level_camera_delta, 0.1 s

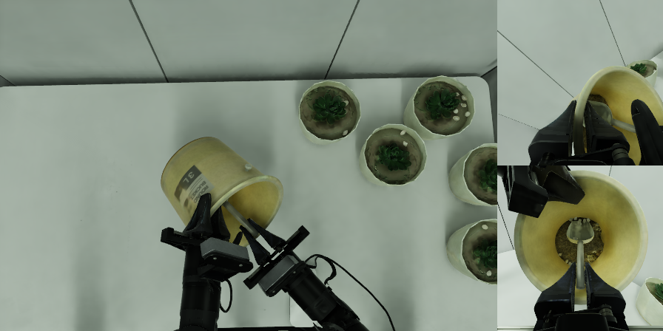R 2 897 28, -67 13 73, 72 -12 68, 11. L -62 793 64, 6 29 95, 78 58 -23, 11. Camera 1146, 0 99 16, 100 0 0

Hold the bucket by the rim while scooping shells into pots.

R501499505506502506489 L501486498511500513489
